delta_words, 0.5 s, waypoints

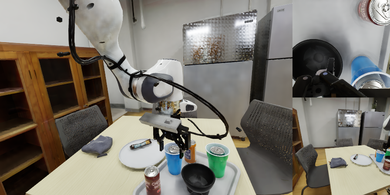R 62 345 479, -4 100 -1, -79 -2 61, 80. Camera 501, -2 24 97, 100 10 0

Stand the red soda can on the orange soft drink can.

R left 81 down 14 near 30 tipright 2 close 1
